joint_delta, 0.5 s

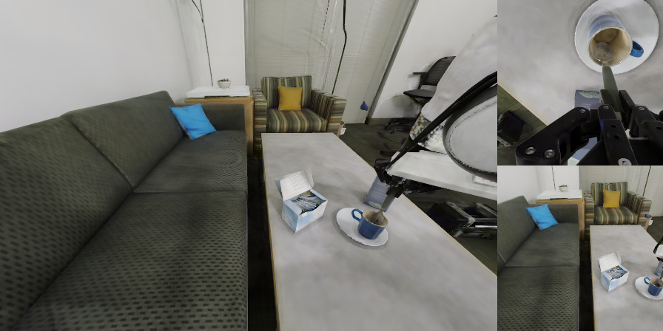R joints 31 64 -20 -108 20 177 47, 598 38 173, 19 -21 -96, 73 69 -1, 15. Camera 363 458 454, 83 -14 -55, -17 -99 -2

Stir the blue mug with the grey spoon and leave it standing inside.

R513490511472504522499485
